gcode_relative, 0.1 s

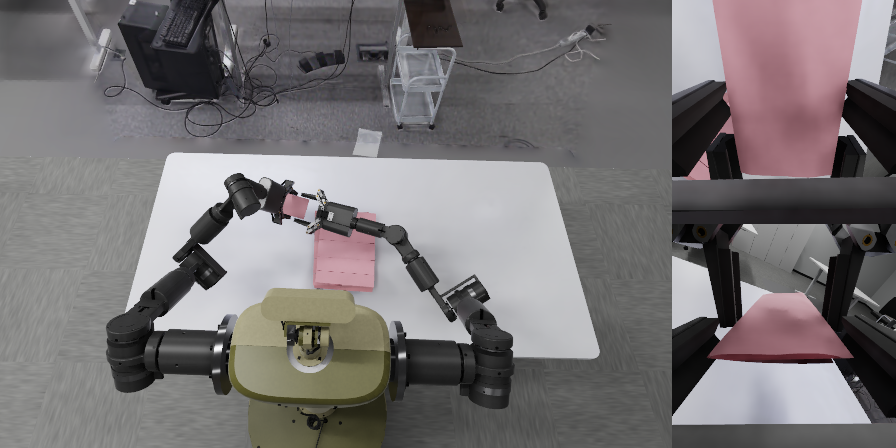R 525 87 211, 36 91 -20, 85 -23 47, 76. L 538 113 202, 33 -33 -88, 87 -25 42, 71. Camera -142 -41 1379, 46 0 -89, 4 -100 2

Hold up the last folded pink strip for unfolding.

T1 G91 G1 X0.1 Y0.4 Z0.0 A0.0 B0.0 C0.0 S77.2
T2 G91 G1 X0.0 Y0.0 Z0.0 A0.0 B0.0 C0.0 S68.0
